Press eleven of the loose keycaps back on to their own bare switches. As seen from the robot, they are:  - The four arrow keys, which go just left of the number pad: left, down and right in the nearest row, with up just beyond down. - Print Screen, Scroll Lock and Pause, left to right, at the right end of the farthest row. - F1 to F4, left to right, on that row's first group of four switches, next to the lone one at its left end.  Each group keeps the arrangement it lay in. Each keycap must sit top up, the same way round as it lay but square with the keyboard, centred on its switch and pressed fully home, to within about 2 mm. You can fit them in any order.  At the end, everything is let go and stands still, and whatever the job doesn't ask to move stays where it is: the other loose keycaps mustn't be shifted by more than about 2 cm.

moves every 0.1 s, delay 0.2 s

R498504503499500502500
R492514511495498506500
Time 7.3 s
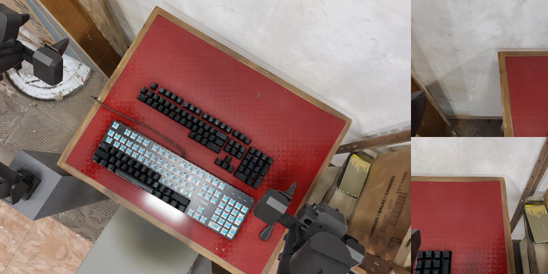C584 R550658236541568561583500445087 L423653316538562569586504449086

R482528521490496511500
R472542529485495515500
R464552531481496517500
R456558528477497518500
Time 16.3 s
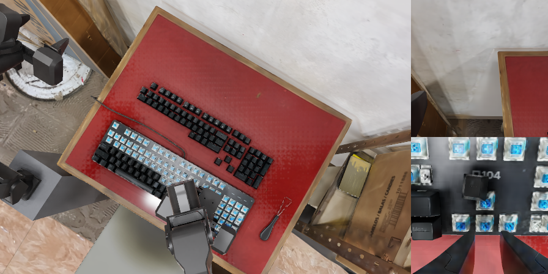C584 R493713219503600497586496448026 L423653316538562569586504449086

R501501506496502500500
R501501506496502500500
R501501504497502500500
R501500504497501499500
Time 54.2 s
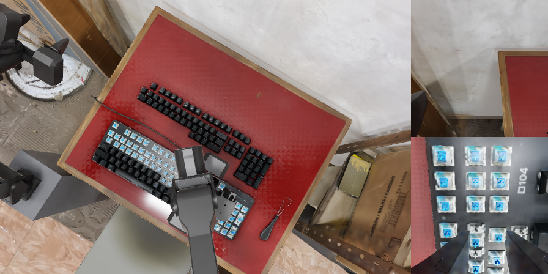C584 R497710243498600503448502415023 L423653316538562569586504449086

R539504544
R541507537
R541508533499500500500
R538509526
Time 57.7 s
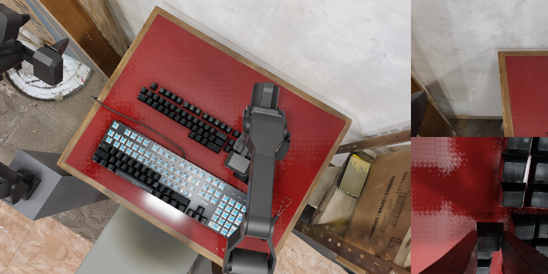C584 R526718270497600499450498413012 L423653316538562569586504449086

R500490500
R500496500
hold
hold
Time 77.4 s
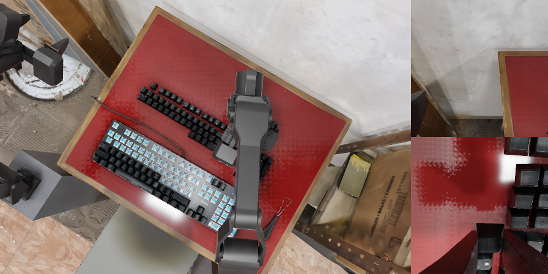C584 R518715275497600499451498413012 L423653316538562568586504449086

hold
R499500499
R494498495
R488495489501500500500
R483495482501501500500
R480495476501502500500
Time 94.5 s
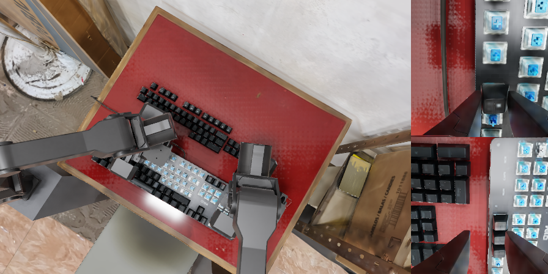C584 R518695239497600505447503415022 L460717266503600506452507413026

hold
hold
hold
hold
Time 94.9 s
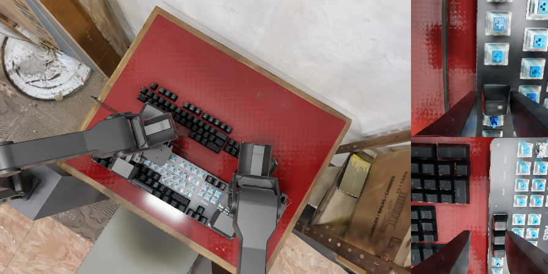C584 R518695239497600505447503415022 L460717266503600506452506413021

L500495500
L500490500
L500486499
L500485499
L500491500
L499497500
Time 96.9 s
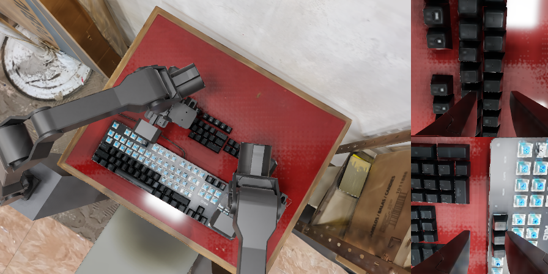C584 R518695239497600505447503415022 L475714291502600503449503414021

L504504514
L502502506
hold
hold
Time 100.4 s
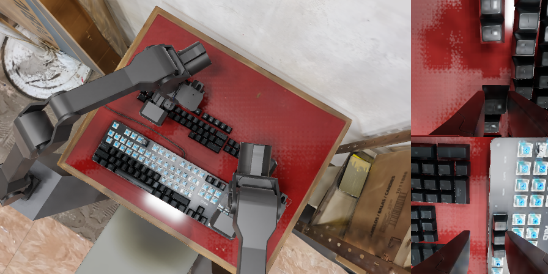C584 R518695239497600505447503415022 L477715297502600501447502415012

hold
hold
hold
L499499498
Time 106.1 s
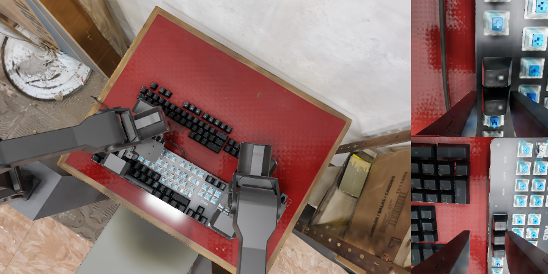C584 R518695239497600505447503415022 L455716268504600505450507414021

L500490500
L500497499
hold
hold
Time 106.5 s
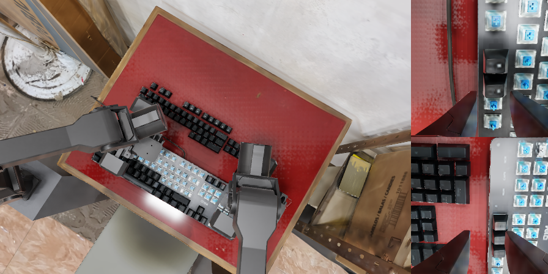C584 R518695239497600505447503415022 L455712268504600505450507414021

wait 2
L501500502
L507499509499500501500
L516498517
L522498525499502501500
L524500531
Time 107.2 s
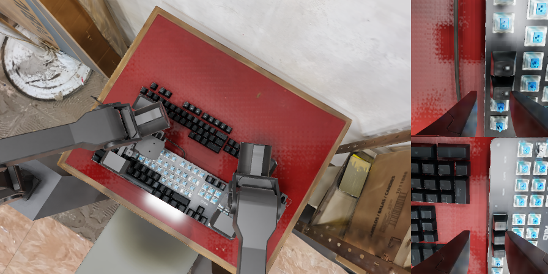C584 R518695239497600505447503415022 L458712271503600505450506413021

L525501536499502500500
L523504538499502501500
L521506539
L516507537499502500500
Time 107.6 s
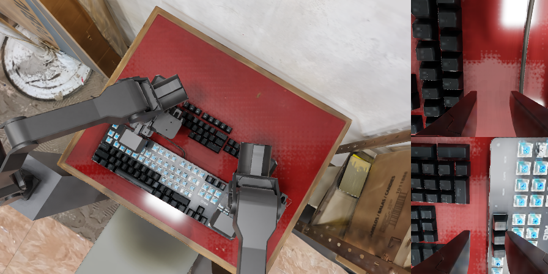C584 R518695239497600505447503415022 L468713285502600503448504415021

L512507532
L508506524499502500500
L505505515
L503502505
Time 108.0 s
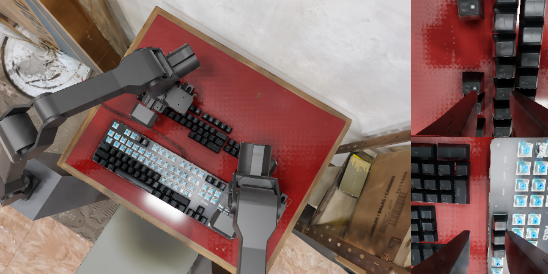C584 R518695239497600505447503415022 L472716298502600502446503416021

hold
hold
hold
hold
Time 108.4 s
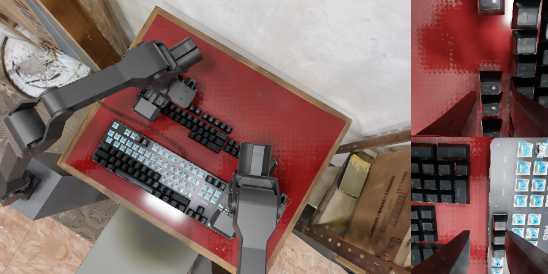C584 R518695239497600505447503415022 L473717300502600502446502416021

L500505501
L500510501
L500510500
L500509500
L500507500
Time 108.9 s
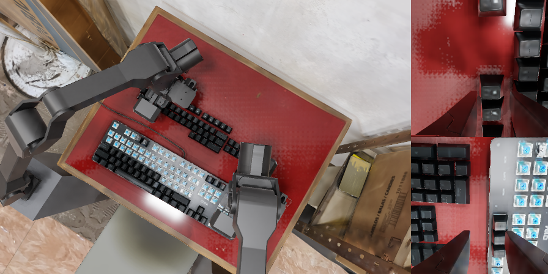C584 R518695239497600505447503415022 L473720300502600501446502416021

L500507500
L500506500
L500504500
L499503499
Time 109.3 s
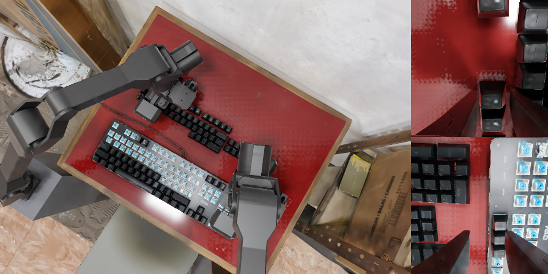C584 R518695239497600505447503415022 L473722300502600502446502416021

L500501500500500500487
L500500500500500500487
L501499500500500500494
hold
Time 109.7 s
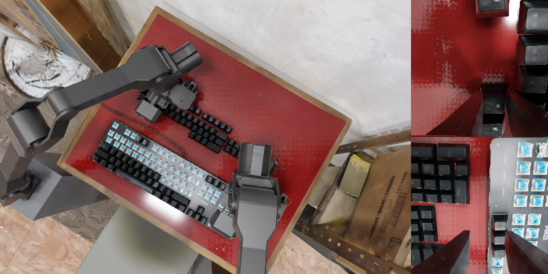C584 R518695239497600505447503415022 L473723300502600502446502416013

hold
hold
L499496500500500500504
L500491500
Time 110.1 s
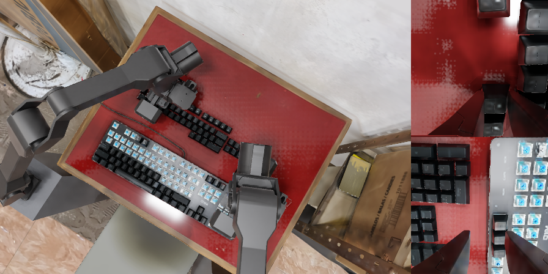C584 R518695239497600505447503415022 L473723300502600501446502416012

L500487500
L501485500
L501490499
L500490500
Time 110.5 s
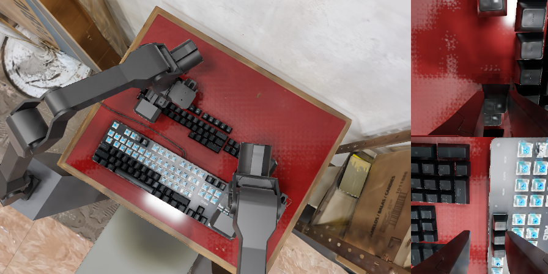C584 R518695239497600505447503415022 L473719300502600501446502416012

L500488500
L500491500
L501496500
hold
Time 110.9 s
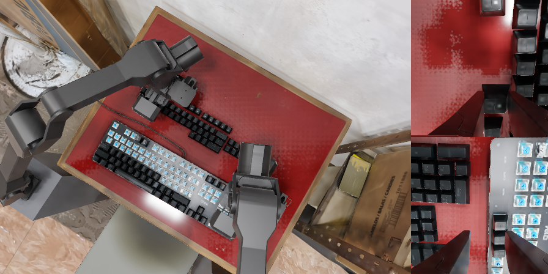C584 R518695239497600505447503415022 L473715300502600501446502416012

hold
hold
hold
L499499498
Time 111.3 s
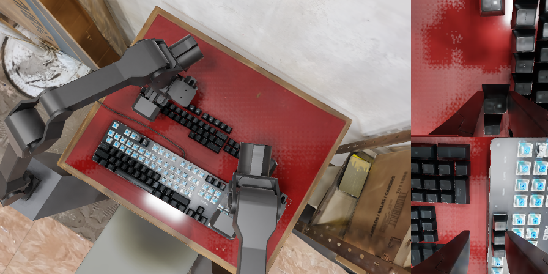C584 R518695239497600505447503415022 L473715300502600502446502416012

L496497492
L493496484500499500500
L489495478
L484495473501498500500
L480496469502498500500
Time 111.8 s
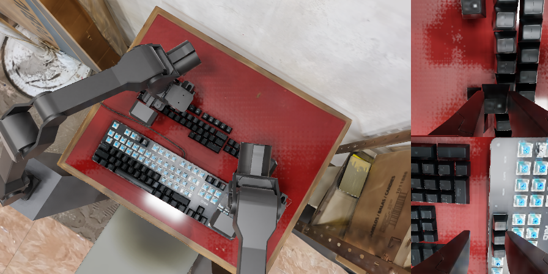C584 R518695239497600505447503415022 L471713294502600502446502416012

L476497466
L473499467501499499500
L472502469501498499500
L473504472
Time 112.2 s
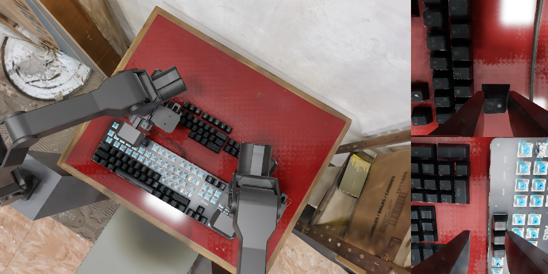C584 R518695239497600505447503415022 L462711281502600503447504415012

L475505476
L480504482501499499500
L488502490
L495501496
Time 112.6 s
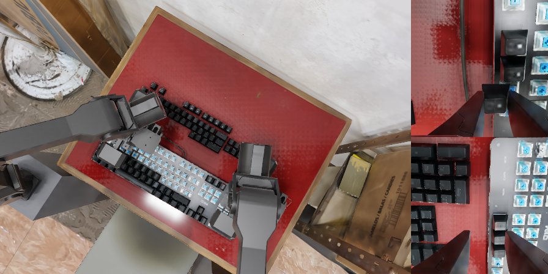C584 R518695239497600505447503415022 L452713271503600505449506414012

hold
hold
hold
hold
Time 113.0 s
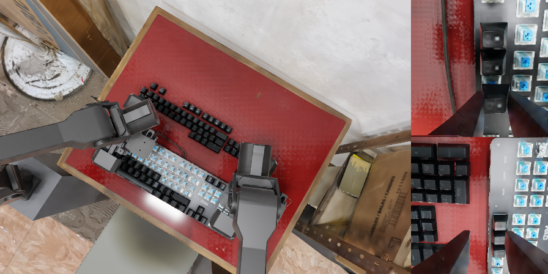C584 R518695239497600505447503415022 L451713270504600505450507414012

hold
L500502501
L501503501
L500504501
L500504501
L500505501
L500505500
L500505500
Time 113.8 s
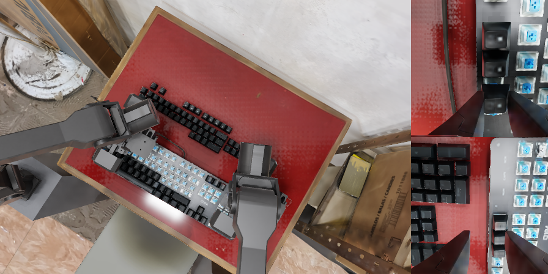C584 R518695239497600505447503415022 L451714271504600505450507414012

L500505500
L500505501
L500505500
L500504500
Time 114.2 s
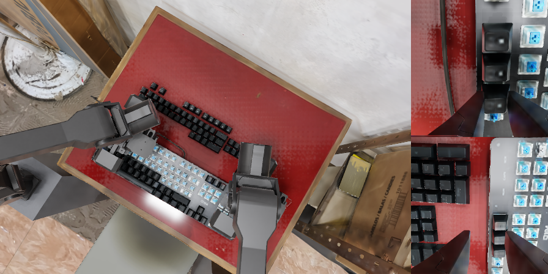C584 R518695239497600505447503415022 L451716270504600505450507414012

L500503500
hold
hold
hold
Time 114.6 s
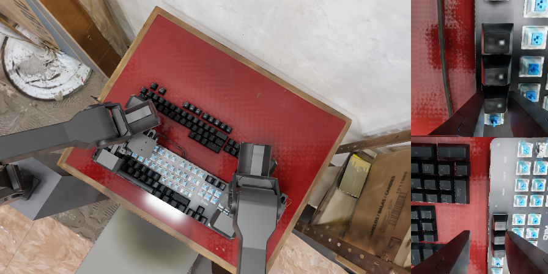C584 R518695239497600505447503415022 L451717271504600505450507414012

L500500500500500500514
L500500500500500500511
L500501501500500500506
hold
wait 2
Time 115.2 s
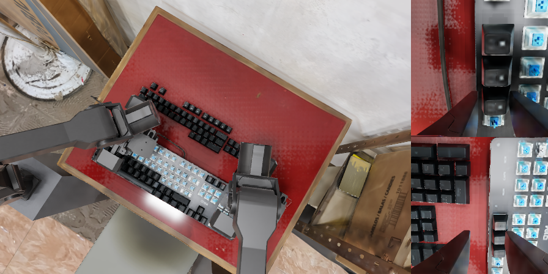C584 R518695239497600505447503415022 L451717271504600505450507414021

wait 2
L501494499
L500490499
L500486500
L500485499
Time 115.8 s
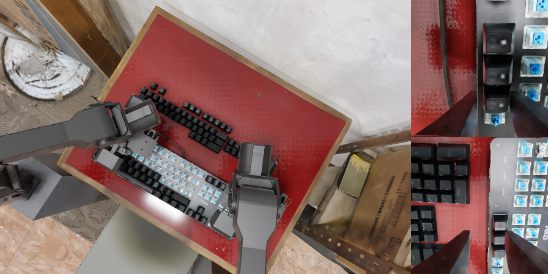C584 R518695239497600505447503415022 L451715271504600505450506414021

L500491500
L500497500
hold
hold
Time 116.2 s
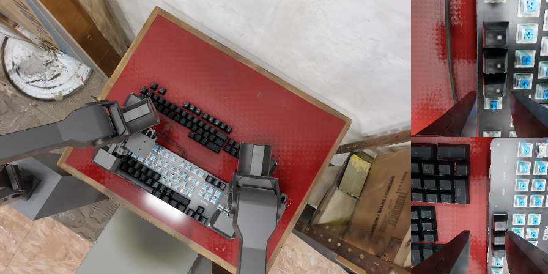C584 R518695239497600505447503415022 L451712270504600505450507414021

hold
L503499503
L511498512
L520498524499501501500
L526499534
L529502541499502501500
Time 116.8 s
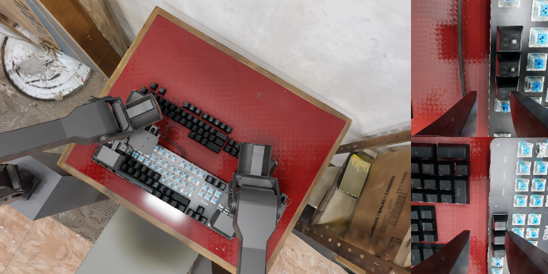C584 R518695239497600505447503415022 L455711275504600505450506414021

L528505545
L524508546498501501500
L518510542
L512510532498501500500
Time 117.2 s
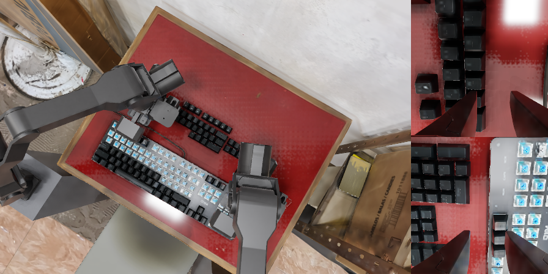C584 R518695239497600505447503415022 L466714293502600504448504415021

L507507520
L502503508
hold
hold
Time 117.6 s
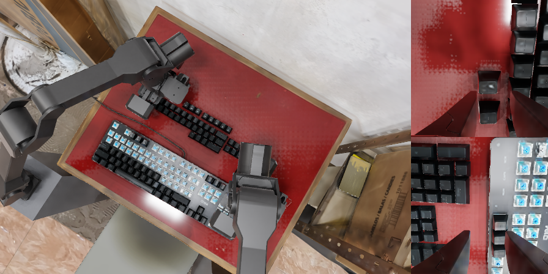C584 R518695239497600505447503415022 L469717302502600502447503415021

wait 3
L500506500
L501511500
L501510501
L501508500
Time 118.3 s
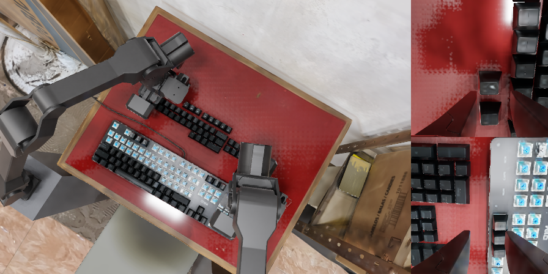C584 R518695239497600505447503415022 L469719302502600501447502415021

L501508500
L500508500
L500506500
L500503500
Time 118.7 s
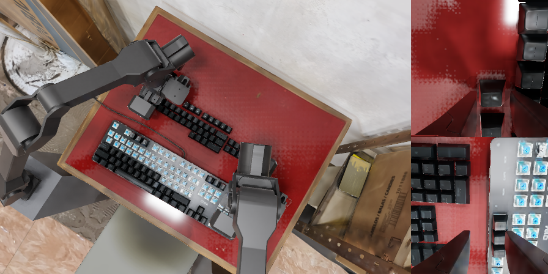C584 R518695239497600505447503415022 L469722302502600501447502415021

L500502500
L500501500500500500486
L500501500500500500486
L500501500500500500495
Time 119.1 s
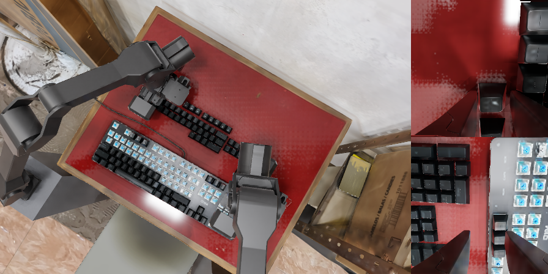C584 R518695239497600505447503415022 L469723302502600501447502415014

hold
hold
hold
L500496500500500500504
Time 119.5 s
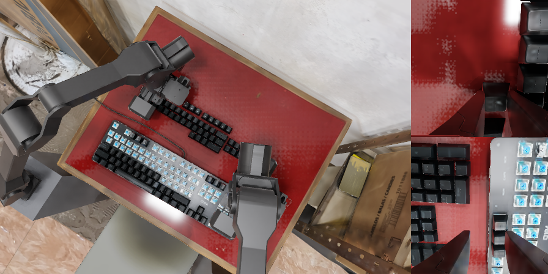C584 R518695239497600505447503415022 L469723302502600501447502415012

L500491500
L501487500
L501485500
L501490500
L501489500
L500487500
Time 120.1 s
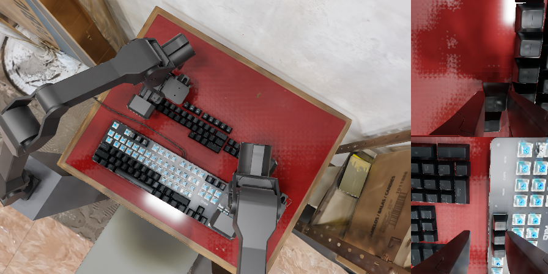C584 R518695239497600505447503415022 L469718302502600501447502415012

L500490501
L501495500
hold
hold
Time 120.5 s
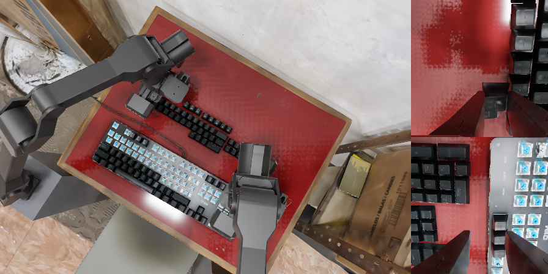C584 R518695239497600505447503415022 L469715302502600501447502415012

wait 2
L499499498
L496498493
L492495485501499500500
L488494478
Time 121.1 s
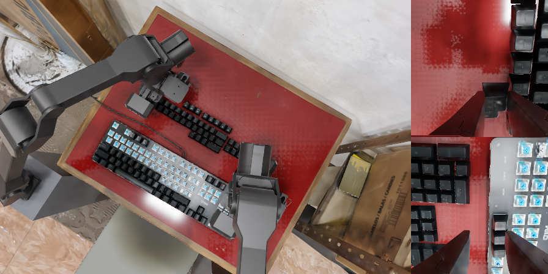C584 R518695239497600505447503415022 L468714301502600501447502415012

L483494473501498499500
L480495469501498499500
L476497468502498499500
L473499467502498499500
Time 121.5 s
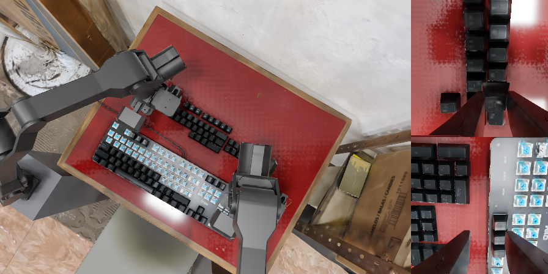C584 R518695239497600505447503415022 L462712290503600502449503414012

L471502468
L472503472501498498500
L476504477
L481505483
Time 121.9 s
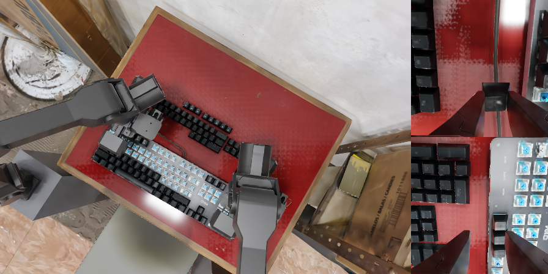C584 R518695239497600505447503415022 L452712277504600505450506413012

L488503490
L495501495
hold
hold
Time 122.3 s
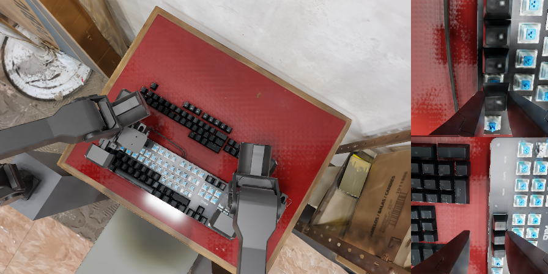C584 R518695239497600505447503415022 L446713273505600505451507413012

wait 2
L500502500
L500504500
L500503501
L501503501
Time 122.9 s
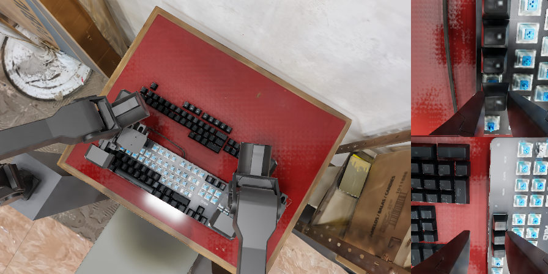C584 R518695239497600505447503415022 L446713273505600505451507413012

L500504500
L500506500
L499506500
L500505500
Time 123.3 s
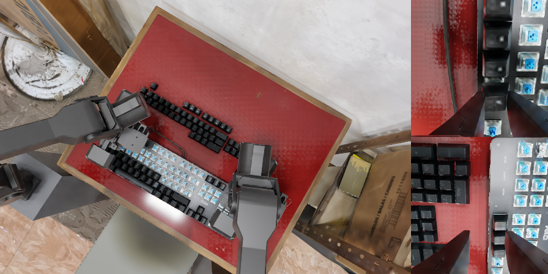C584 R518695239497600505447503415022 L447715273505600505451507413012

L499505500
L499506500
L500506500
L500503500
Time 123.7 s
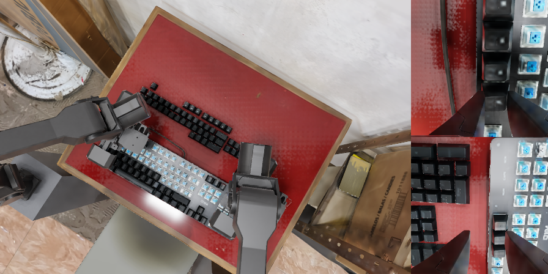C584 R518695239497600505447503415022 L447716273506600505451508413012

L499502500
L499503500
L499502500
L499502500
L499502500
L499502500
L499502499
L499502500
L499502500
L499502500
L499502500
L499502500
L499502499500500501514
L499502499500500501511
L500502500500500500506
hold
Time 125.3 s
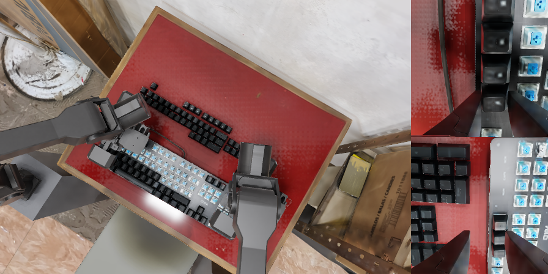C584 R518695239497600505447503415022 L447717273505600506451507413026

hold
hold
hold
hold
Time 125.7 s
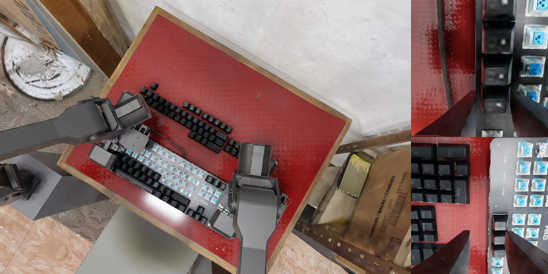C584 R518695239497600505447503415022 L447717273505600506451508413021

L500495500
L499490500
L500486500
L500485499
L500491499
L500497500
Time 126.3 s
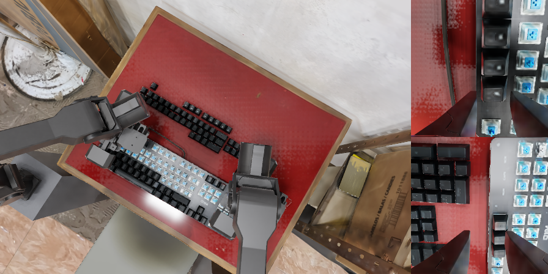C584 R518695239497600505447503415022 L446713273505600506451507413021

hold
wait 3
L496490507
L485468521
L475450530
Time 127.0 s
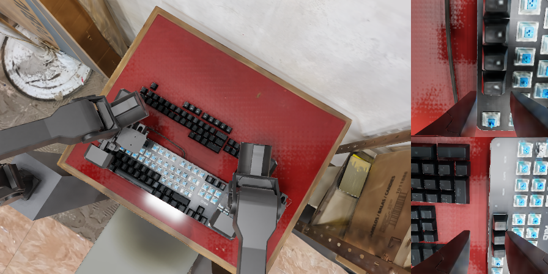C584 R518695239497600505447503415022 L446711274505600506452508413021

L474455524
L486479510
L497496501
hold
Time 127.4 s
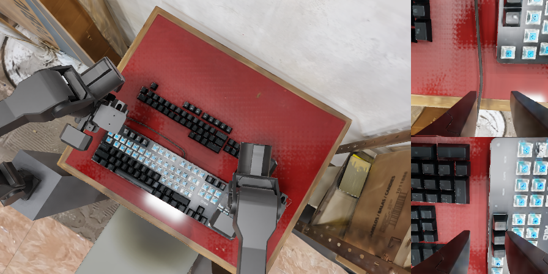C584 R518695239497600505447503415022 L438695283505600506452508413021

hold
hold
hold
hold
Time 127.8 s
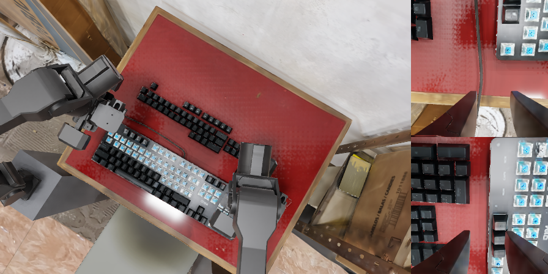C584 R518695239497600505447503415022 L438695282505600506451508413021

hold
hold
hold
hold
